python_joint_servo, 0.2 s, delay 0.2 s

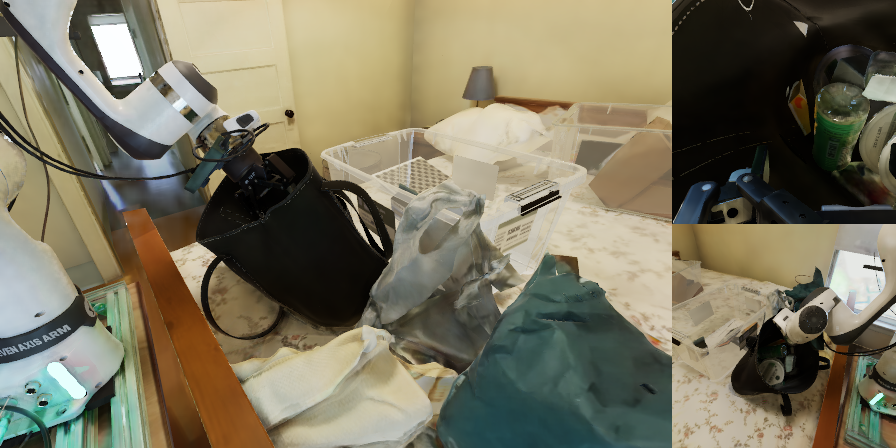R joints -7 -9 28 -156 -65 140 42, 428 36 226, 40 -54 -74, -38 63 -67, 85. Camera 193 -550 544, 45 75 -49, 84 -53 -5
arm.servo_j([-0.127, -0.160, 0.480, -2.728, -1.131, 2.442, 0.733])
arm.gripper.move(0.085)

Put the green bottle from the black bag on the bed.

arm.servo_j([-0.199, 0.096, 0.469, -2.647, -1.415, 2.463, 0.911])
